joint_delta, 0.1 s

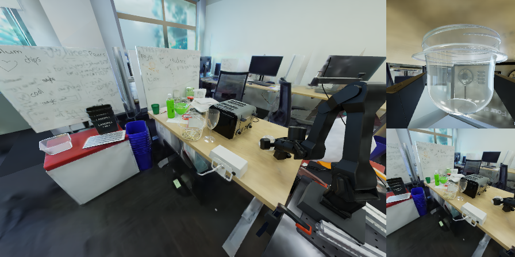R joints -33 117 16 75 0 178, 311 -202 46, 75 -49 -43, 53 84 -3, 85. Camera 140 520 476, 67 -52 -53, -60 -80 2

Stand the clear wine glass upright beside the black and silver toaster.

R500421484435498480501
